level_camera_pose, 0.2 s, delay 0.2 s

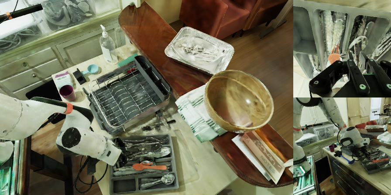R -84 894 207, 46 89 4, -18 6 98, 20. Camera 960, 0 86 50, 100 -1 0
R479724302546589504482506598020

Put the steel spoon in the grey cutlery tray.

R476714301546589503482506598020
